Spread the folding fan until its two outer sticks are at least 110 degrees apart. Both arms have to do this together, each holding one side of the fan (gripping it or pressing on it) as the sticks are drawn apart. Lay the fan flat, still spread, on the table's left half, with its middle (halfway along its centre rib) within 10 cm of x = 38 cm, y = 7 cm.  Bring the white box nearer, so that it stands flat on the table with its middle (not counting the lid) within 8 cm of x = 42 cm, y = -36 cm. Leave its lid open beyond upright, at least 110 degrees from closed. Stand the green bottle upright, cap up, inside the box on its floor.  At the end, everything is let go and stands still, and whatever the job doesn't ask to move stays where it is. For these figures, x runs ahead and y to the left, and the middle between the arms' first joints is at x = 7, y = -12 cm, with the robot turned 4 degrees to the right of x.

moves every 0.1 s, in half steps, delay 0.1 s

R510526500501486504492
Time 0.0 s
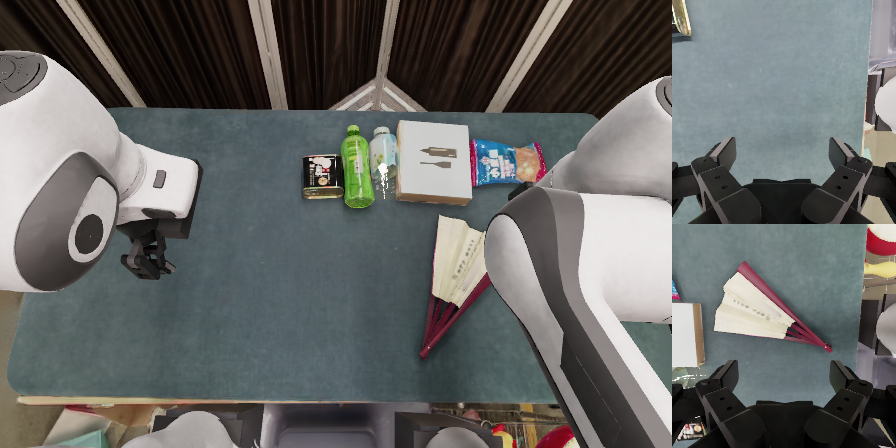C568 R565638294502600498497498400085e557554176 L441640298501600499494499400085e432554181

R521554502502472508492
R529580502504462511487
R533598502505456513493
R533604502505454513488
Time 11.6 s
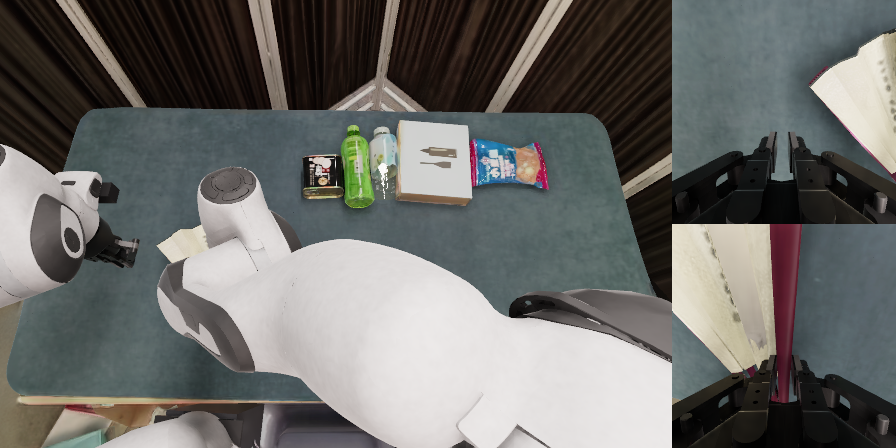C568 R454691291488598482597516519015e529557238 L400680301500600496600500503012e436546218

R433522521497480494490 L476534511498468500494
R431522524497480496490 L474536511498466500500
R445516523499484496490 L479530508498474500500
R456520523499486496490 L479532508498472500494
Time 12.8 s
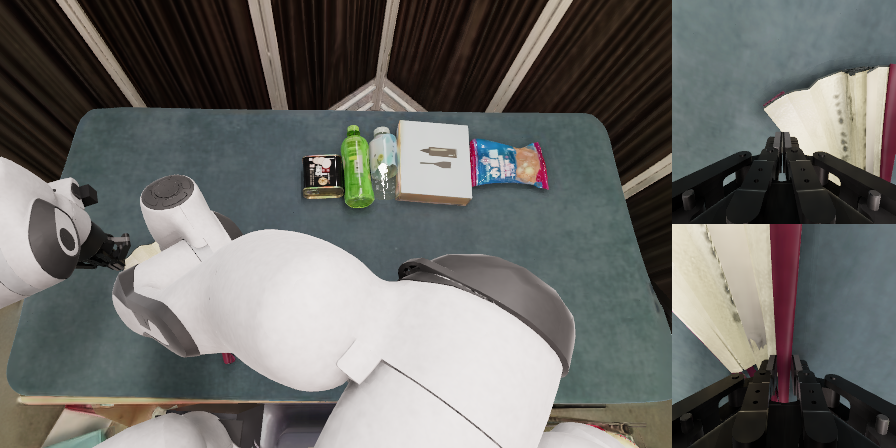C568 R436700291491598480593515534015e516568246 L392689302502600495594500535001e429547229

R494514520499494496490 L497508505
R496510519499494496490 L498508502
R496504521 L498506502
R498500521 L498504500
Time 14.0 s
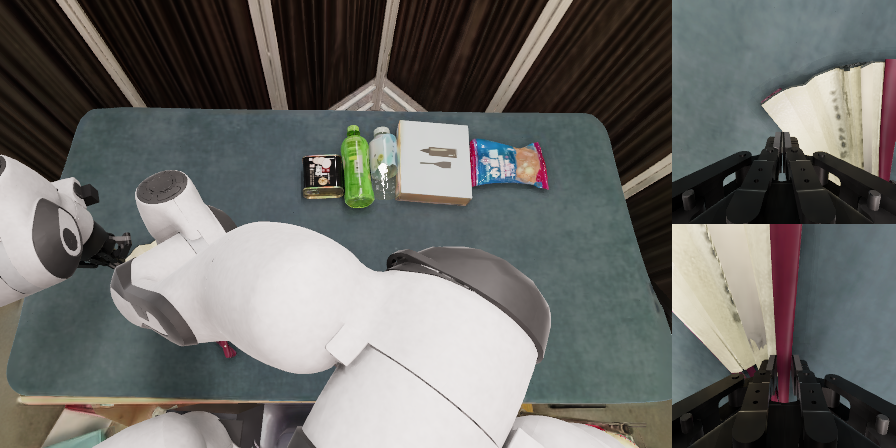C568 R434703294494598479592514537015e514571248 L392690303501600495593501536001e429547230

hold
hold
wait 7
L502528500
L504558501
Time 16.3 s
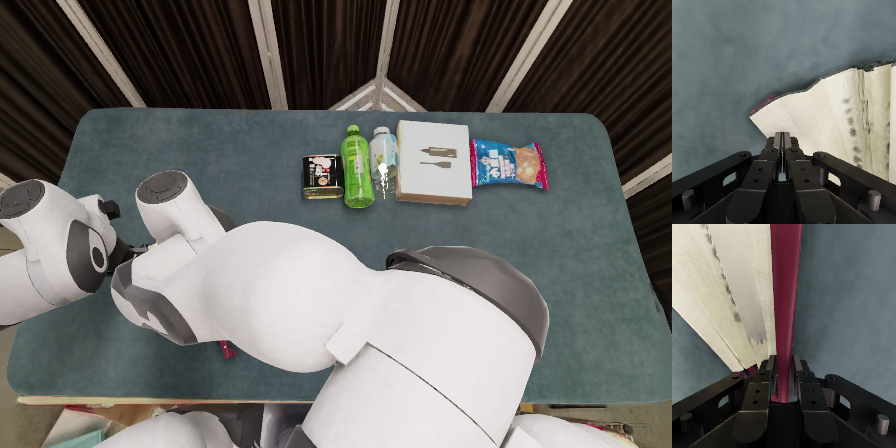C568 R435703294494598479593513533015e514571248 L393706303501600495594501535001e421552244

R563478510502556502490 L496512501
R568476505502558502490 L498510500
R571478500502560502490 L500508500
R572480494501560504490 L500506500
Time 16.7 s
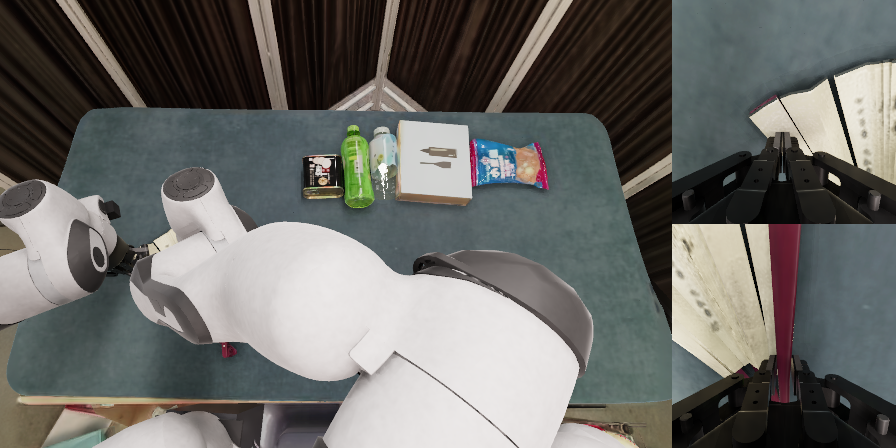C568 R442701296489598481599513509015e518567246 L392707303501600495593501536001e420552245

R573482490501560504490 L500506500
R575484485500560502490 L500504500
R574486481502560500490 L500504500
R575490477502560500490 L500504498
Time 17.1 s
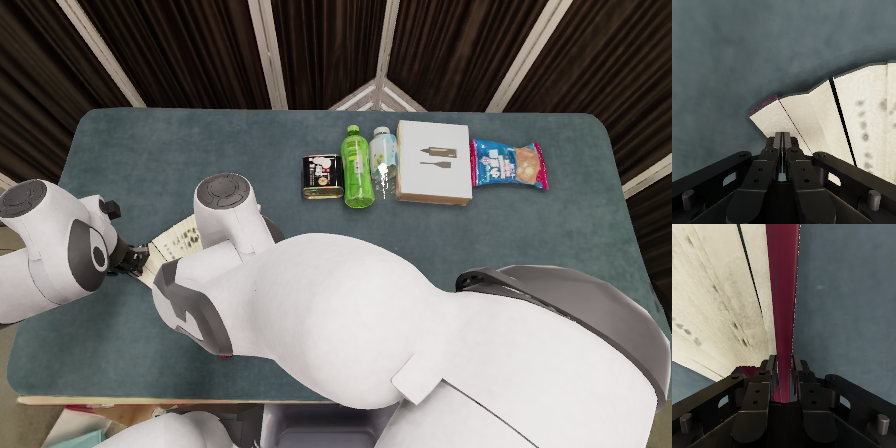C568 R450698295483598485597514481015e524561242 L392707303501600495593501536001e420553246

R575494475500562500490 L500504498
R574498471500562500490 L499504494
R573500467500562500490 L496506493
R572504463500562498490 L496506491
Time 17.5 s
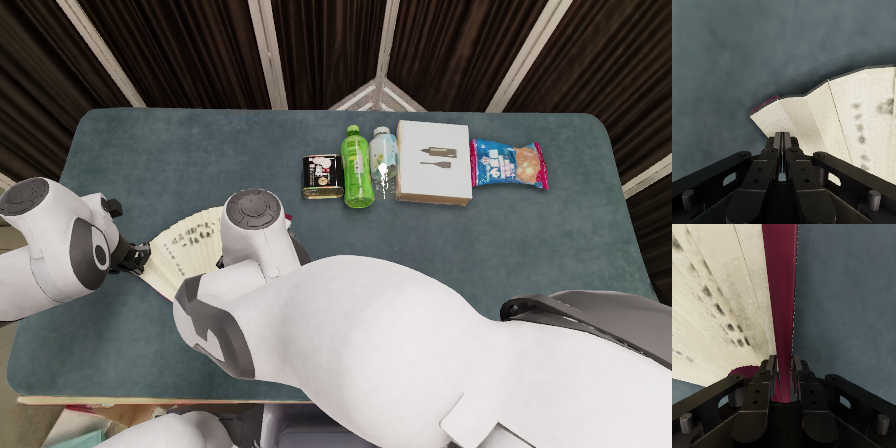C568 R457696292479597491588514456015e529557237 L393707304500600495594501535001e420553246

R572508459500562498490 L494506489
R568512454500562498490 L491506487
R566514450498564498490 L491506483
R561518447497564496490 L488508482
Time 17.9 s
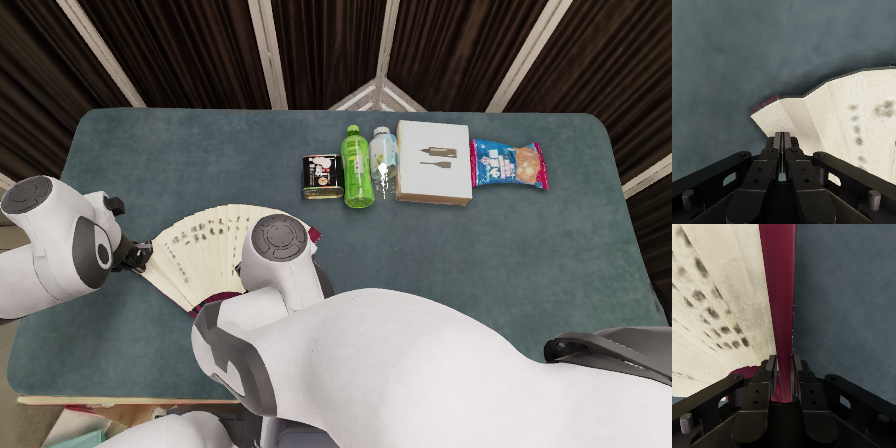C568 R464694287477597498573516434015e534553231 L394707305500600496594501535001e420553246

R558520444497564496490 L488508480
R548520446497558496490 L488508480
R543520449498552498490 L488508480
R534520455498542498490 L488508480
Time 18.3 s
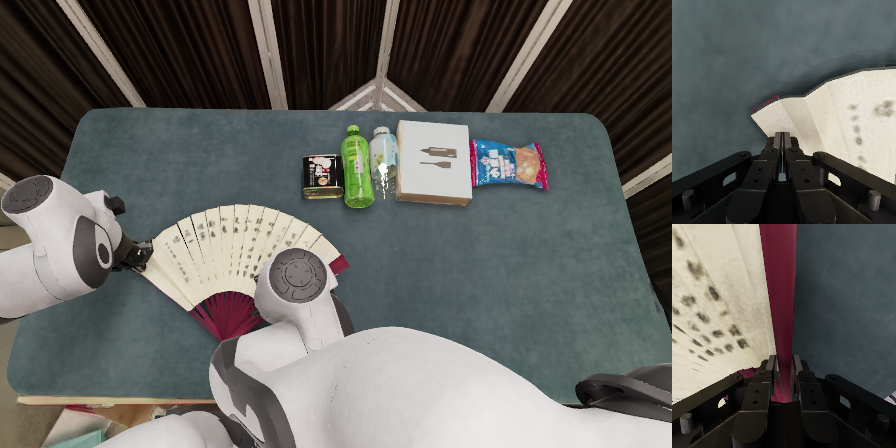C568 R471695281478597504551515416015e537551227 L394707306500600496594501535001e420553246

R529520460498536498490 L488508480
R520518469498524498490 L488498482
R516516478498516498490 L490490482
R511520486500508498490 L491460483
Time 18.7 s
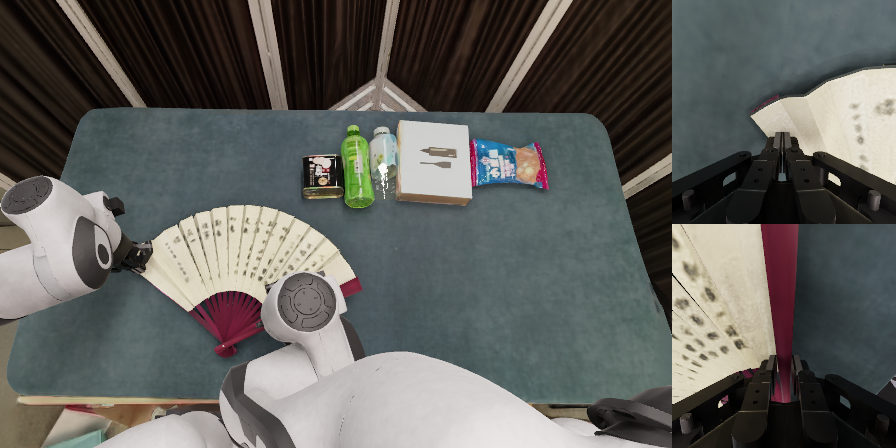C568 R473695277478597507538515409015e538550225 L394707305500600496594501535001e420553246

R510524488500506498490 L493430483
R510530488 L502406487
R507534493 L511392492
R506536497 L519394494
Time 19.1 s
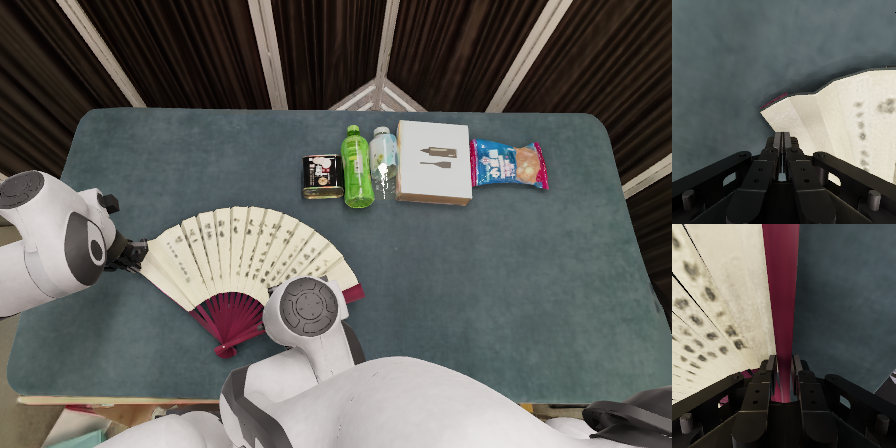C568 R474696276478597506535514407015e538550224 L392703305500600495593502536001e422551242

R506534499 L527406495
R504532501 L533422493
R503528504 L535436491
R501526506 L533446490
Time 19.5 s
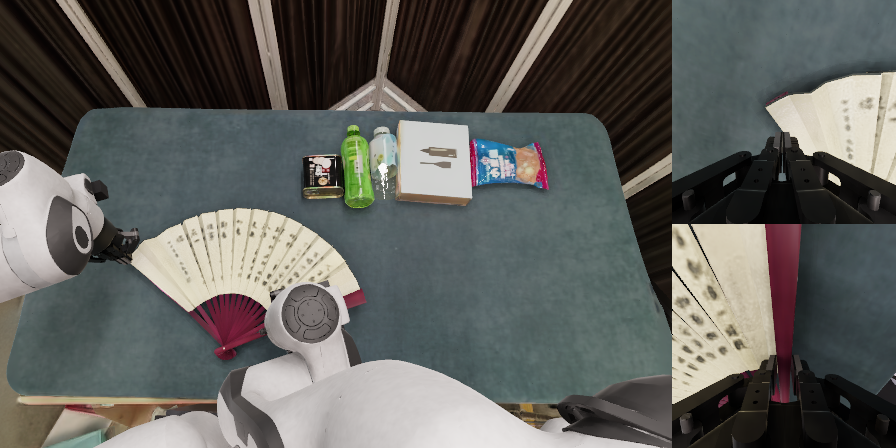C568 R475699274478597507534514407015e536551225 L393692307499600495593503535001e427548234

R501524506 L530454488
R501524506 L528456488
R499524506 L528458488
R499524506 L528458488
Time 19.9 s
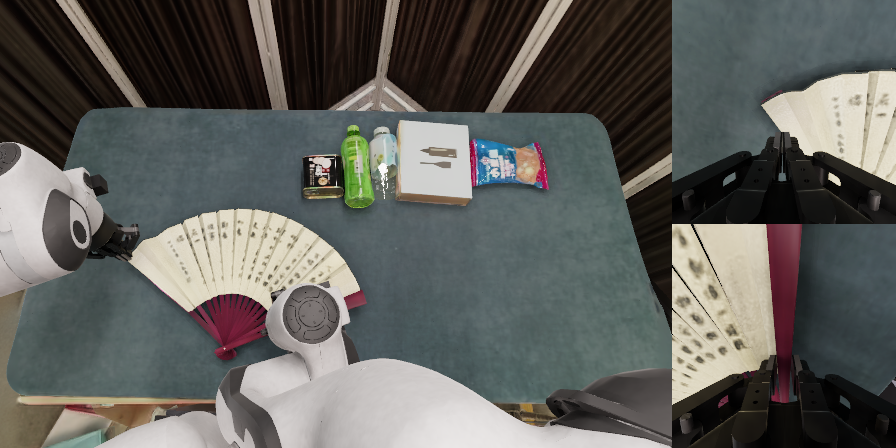C568 R475700274478597507534514407015e535551226 L395688307499600495594503535001e429547230

R499522506 L526458489
R499520506 L524464489
R499520506 L522468488
R499518506 L520474488
